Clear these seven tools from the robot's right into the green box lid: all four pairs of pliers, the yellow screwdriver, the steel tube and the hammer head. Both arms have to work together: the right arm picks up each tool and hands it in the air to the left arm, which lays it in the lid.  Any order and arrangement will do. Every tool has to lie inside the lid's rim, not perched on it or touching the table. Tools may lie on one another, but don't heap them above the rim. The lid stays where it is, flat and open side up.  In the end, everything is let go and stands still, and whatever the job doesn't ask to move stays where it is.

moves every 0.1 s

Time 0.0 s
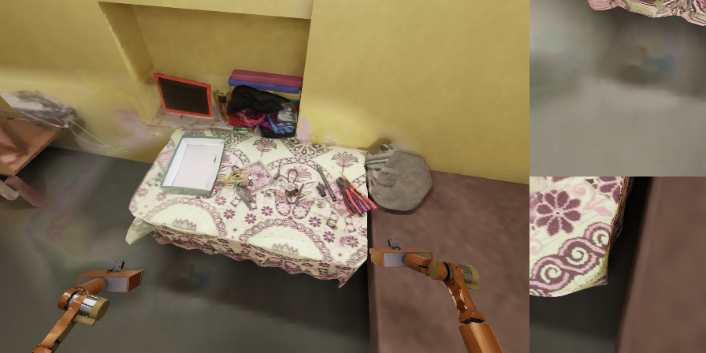C552 R606723336501585552600499500084e610649215 L376729320497586550600504500084e375645201 E500551

B505502500
R502499499 B509503499
R502499499 L500501498 B514505498
B517506498
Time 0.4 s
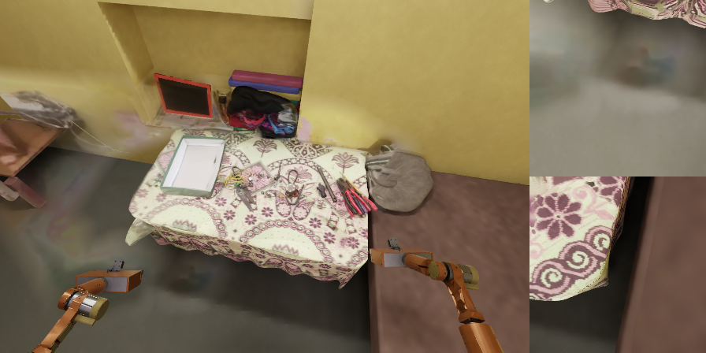C552 R606723337501585552600499500084e609649215 L375729320497586550600504500084e375645202 E500551

B518507498
B518507498
B518507498
B518507498
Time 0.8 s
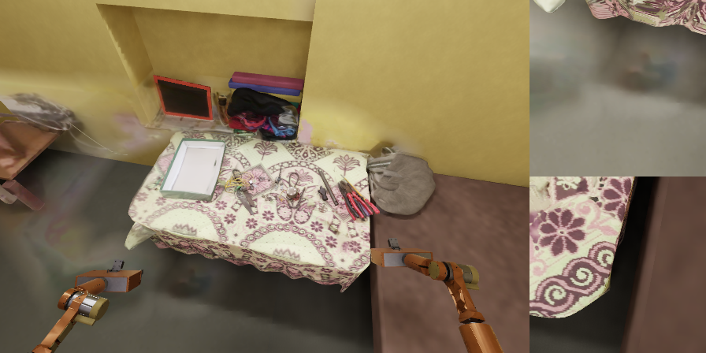C551 R609725344500585552600499501084e614650222 L379731325496586550600504501084e380646206 E500551

B518507497
B518507497
B518507498
B518507498
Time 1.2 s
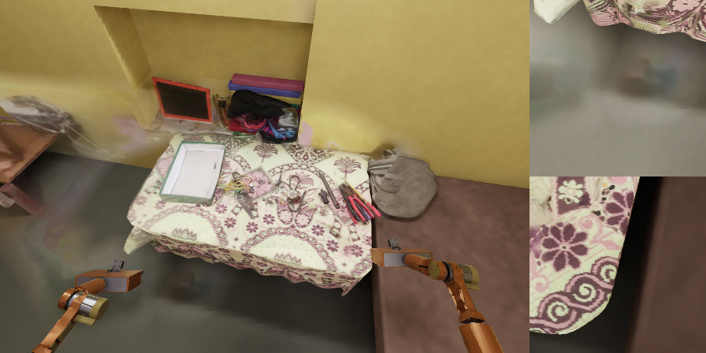C551 R611722341500585552600499501084e615647220 L380728324496586550600504500084e381644205 E500551

B518507498
B518507497
B518507497
B518507497
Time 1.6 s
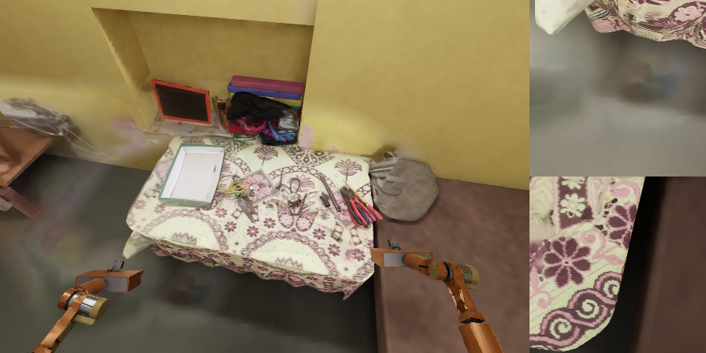C552 R606722345500585552600499501084e611647223 L376728326496586550600504501084e377643207 E500551

B518507497
B518507498
B518507498
B518507498
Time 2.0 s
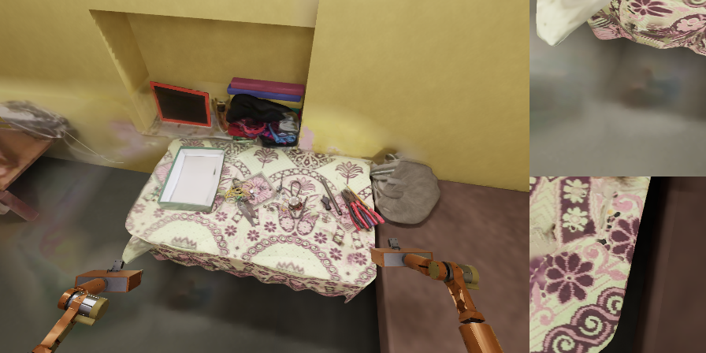C551 R608723344500585552600499500084e612648222 L377729326497586550600504500084e378645207 E500551

B518507497
B518507497
B518507498
B518507498
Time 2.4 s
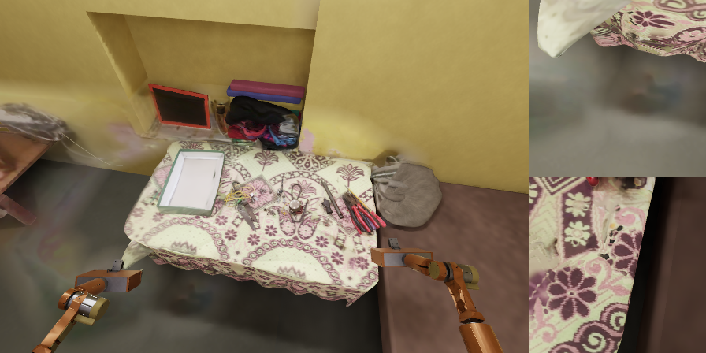C551 R610723343501585552600499500084e614649222 L380729327497586550600504500084e380645208 E500551

B518507498
B518507497
B518507497
B518507497
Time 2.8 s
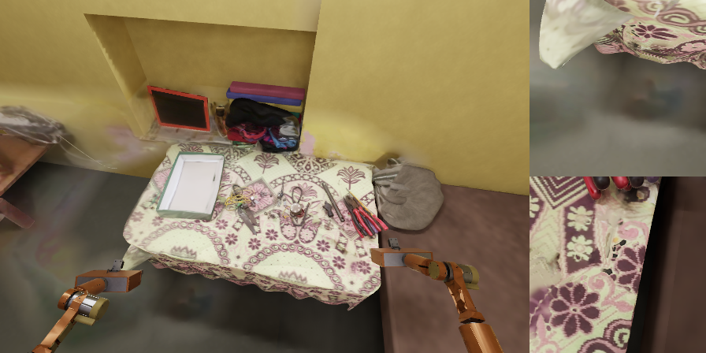C551 R609720346500585552600499501084e613646224 L379727327496586550600504501084e379642209 E500551

B518507497
B518507498
B518507498
B518507498
